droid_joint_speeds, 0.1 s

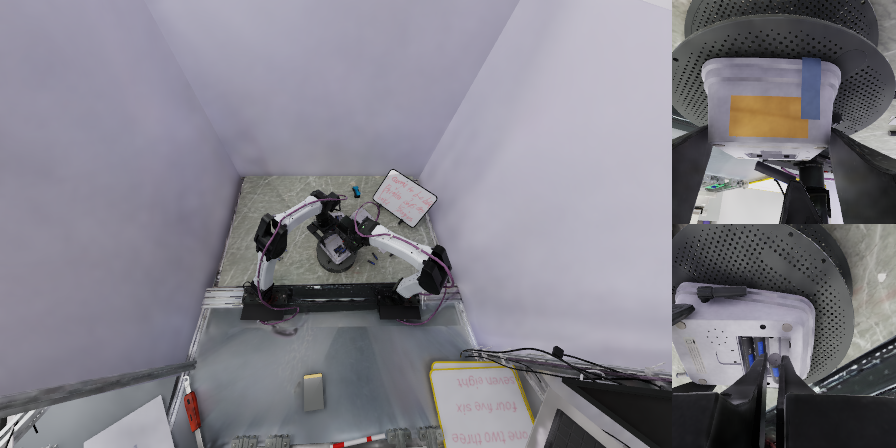R joints 52 86 69 -63 15 102, 198 -68 141, 31 -1 -95, -75 -62 -24, 9. L joints -40 118 102 -77 10 -80, 249 13 118, -14 -11 -98, 65 -76 -1, 85. Camera -160 12 972, 50 -3 -87, 1 -100 3

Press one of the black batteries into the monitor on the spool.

[-0.02, 0.07, 0.03, -0.02, -0.02, -0.04, 1.00, 0.00, 0.00, 0.00, 0.00, 0.00, 0.00, 0.55]
